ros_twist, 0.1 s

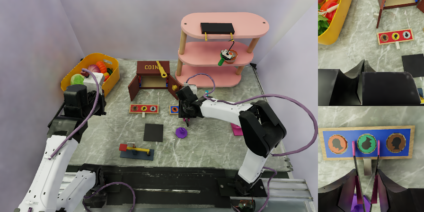R 344 -88 40, 58 2 -81, 3 -100 0, 36. L 271 276 232, 86 -13 -50, -15 -99 1, 0. Camera -144 44 846, 55 1 -83, 2 -100 1

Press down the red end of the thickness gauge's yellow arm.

right_twist: {linear: {x: 0.000, y: 0.000, z: 0.000}, angular: {x: 0.00, y: 0.00, z: 0.00}}
right_gripper: {position: 0.035}
left_twist: {linear: {x: 0.000, y: 0.000, z: 0.000}, angular: {x: 0.00, y: 0.00, z: 0.00}}
left_gripper: {position: 0.000}
